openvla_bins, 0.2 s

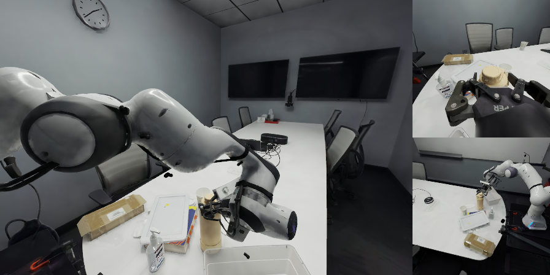R 6 260 682, -61 12 78, 76 -18 62, 87. Camera 662, -2 -96 -28

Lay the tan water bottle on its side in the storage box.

126 129 130 128 128 128 254
